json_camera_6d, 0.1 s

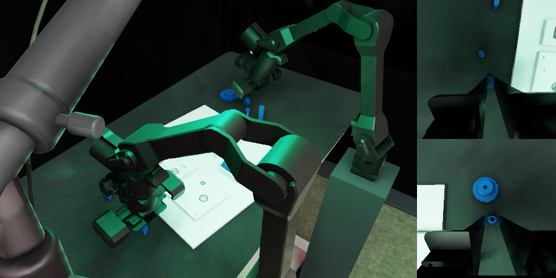R 128 -148 1148, -29 49 82, 74 -42 52, 26. L -139 178 735, -15 67 73, 67 -47 57, 9. Camera 652, 0 -78 -63
{"right": {"position": [0.128, -0.148, 1.148], "rotation": [-0.603, -0.759, 0.245, 0.743, -0.424, 0.518], "gripper": 0.026}, "left": {"position": [-0.139, 0.178, 0.735], "rotation": [-0.728, -0.570, 0.381, 0.670, -0.472, 0.573], "gripper": 0.009}}

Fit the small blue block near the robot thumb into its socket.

{"right": {"position": [0.128, -0.149, 1.148], "rotation": [-0.603, -0.759, 0.245, 0.743, -0.424, 0.517], "gripper": 0.026}, "left": {"position": [-0.140, 0.172, 0.740], "rotation": [-0.726, -0.573, 0.379, 0.671, -0.470, 0.574], "gripper": 0.000}}
